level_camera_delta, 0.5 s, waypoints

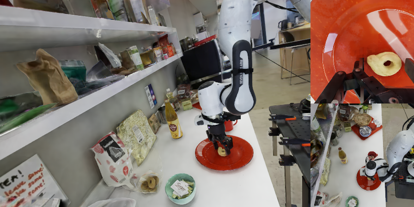R 172 519 628, 0 100 0, 44 0 -90, 65. Camera 537, -9 29 95, 95 31 0

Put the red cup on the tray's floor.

R510450510500500500493
